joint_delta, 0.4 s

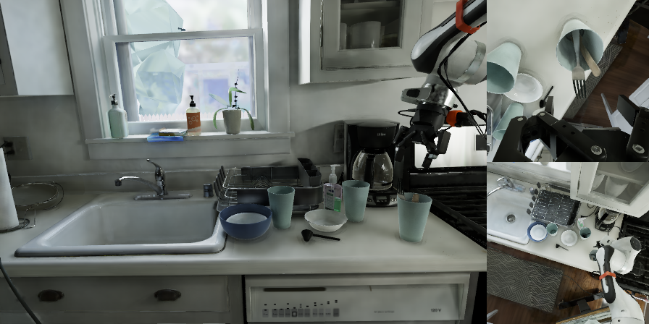R joints 4 6 -28 -115 26 114 -113, 538 -136 228, 7 37 -93, -98 20 0, 87. Camera 55 666 439, 85 -47 -22, -49 -87 -4

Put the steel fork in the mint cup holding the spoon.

R511515516458525563504460
